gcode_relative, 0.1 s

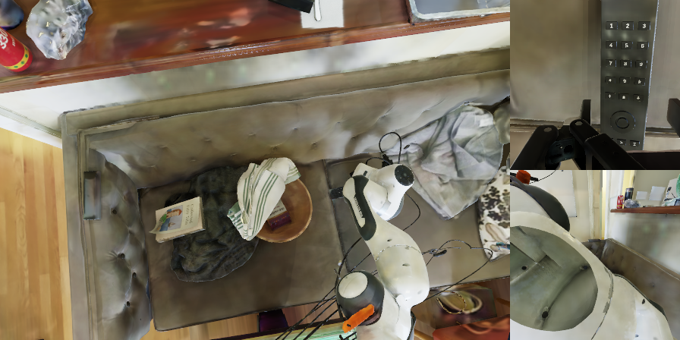R 497 -412 -257, -2 17 -99, -100 -8 1, 69. Camera 450 3 1028, 15 -3 -99, -16 -99 0

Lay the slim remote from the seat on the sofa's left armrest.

G91 G1 X-0.6 Y0.4 Z-1.2 A0.0 B0.0 C0.0 S69.8
